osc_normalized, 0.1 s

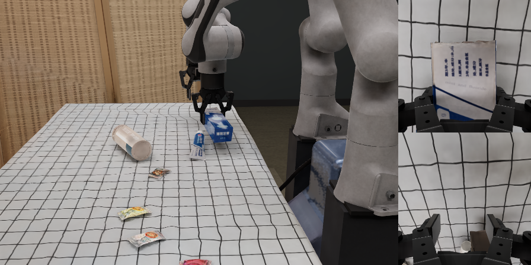R 394 -343 110, -1 42 -91, -100 0 1, 50. L 345 -200 63, -2 -2 -100, -99 -14 2, 50. Camera 374 1181 438, 1 -96 -29, -100 -1 0

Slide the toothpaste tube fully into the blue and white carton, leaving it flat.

[-0.002, 0.068, -0.005, 0.000, 0.000, 0.000, -0.18, 0.014, 0.074, 0.023, -0.023, 0.020, -0.010, 0.76]
